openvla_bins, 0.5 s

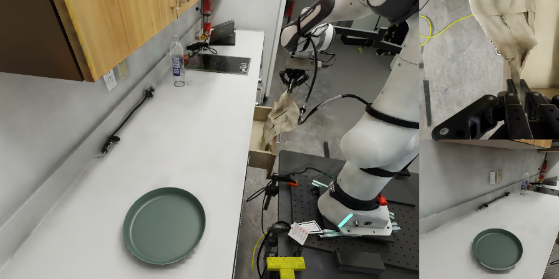R 378 -234 1071, -3 74 67, -98 -16 14, 9. Camera 870, 0 -75 -66

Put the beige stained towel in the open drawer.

89 137 145 131 119 137 0
